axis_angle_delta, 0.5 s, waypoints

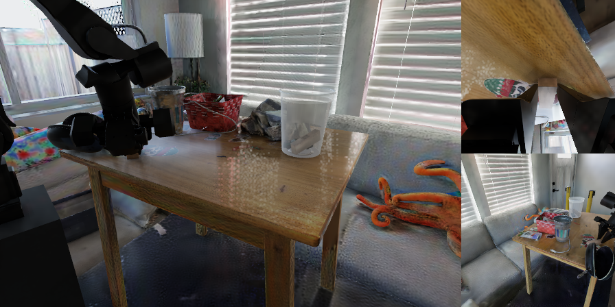R 239 71 20, 25 40 -88, -88 47 -3, 20. Camera 39 -481 229, 61 70 -37, 75 -66 -1

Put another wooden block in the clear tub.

position: 3.6 -2.9 6.5; rotation: -0.57 -0.20 0.80 11.6; gripper: 1.3
